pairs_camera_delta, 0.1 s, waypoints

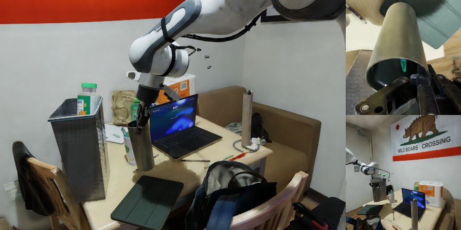R -123 56 834, -26 93 24, 24 31 -92, 8. Camera 621, -4 -93 -36

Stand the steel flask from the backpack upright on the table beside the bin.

position x=-52 y=+19 z=+11 rotation rx=+0.3 ry=-9.4 rz=+1.8 grip=-7
